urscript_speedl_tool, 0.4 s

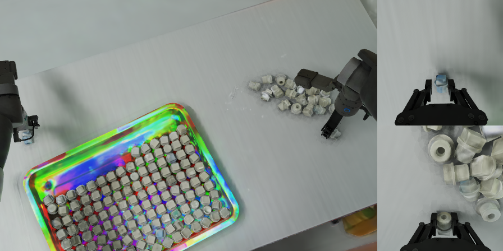R 366 1145 418, 2 100 -8, 64 5 76, 23. L -418 1115 411, -20 96 17, 96 16 24, 27. Camera 1162, 0 94 35, 100 0 0

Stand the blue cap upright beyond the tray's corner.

speedl(in_tool([0.000, 0.000, 0.000, 0.00, 0.00, 0.00]), a=5) # right
rq_move(255) # right
speedl(in_tool([-0.004, 0.004, 0.023, -0.10, 0.09, -0.09]), a=5) # left
rq_move(158) # left
